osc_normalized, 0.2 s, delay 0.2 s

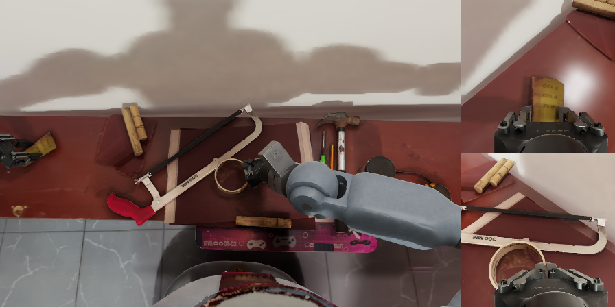R 395 -2 62, 39 42 -82, 73 -68 -1, 4. L 430 562 10, 36 -35 -87, -71 -71 -1, 41. Camera 109 20 993, 32 1 -95, 4 -100 0

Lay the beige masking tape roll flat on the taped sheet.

[-0.009, 0.004, -0.034, 0.003, 0.003, 0.000, 1.00, 0.001, 0.004, 0.000, 0.005, -0.002, 0.001, 1.00]
